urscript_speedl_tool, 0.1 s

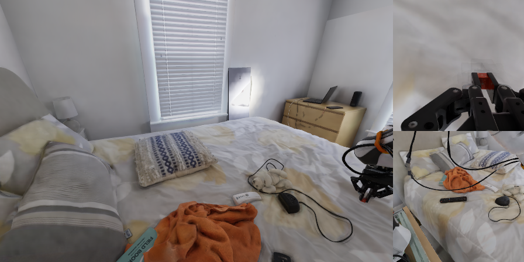R 738 565 533, -1 100 0, -79 0 62, 15. Camera 600, -1 38 92, 100 2 0

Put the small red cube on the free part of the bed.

speedl(in_tool([-0.003, -0.003, 0.022, 0.00, 0.00, 0.00]), a=5)
rq_move(254)
